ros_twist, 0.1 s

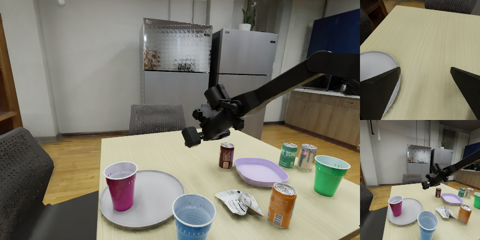R 545 120 149, 72 16 -67, 22 -98 0, 86. Camera 19 425 393, 88 -39 -26, -40 -92 3

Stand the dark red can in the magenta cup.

twist: {linear: {x: -0.011, y: -0.436, z: -0.034}, angular: {x: 0.02, y: -0.11, z: -0.79}}
gripper: {position: 0.086}
